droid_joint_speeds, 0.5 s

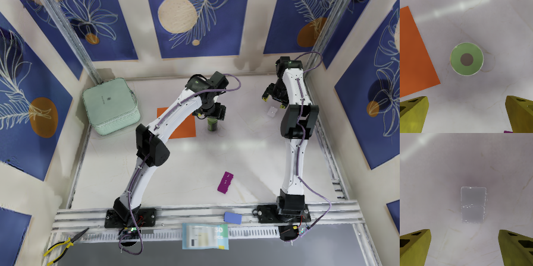R joints -5 144 142 -83 -1 28, 501 -350 66, 8 0 -100, -53 -84 -4, 66. L joints -43 136 144 -82 -5 -26, 383 -34 153, 26 -12 -96, -28 -96 4, 76. Camera -161 -7 925, 51 2 -86, -2 -100 -4

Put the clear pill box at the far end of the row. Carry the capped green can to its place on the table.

[0.00, 0.00, -0.01, 0.00, 0.00, 0.00, 0.30, 0.00, 0.02, 0.04, -0.02, 0.00, 0.00, 0.19]
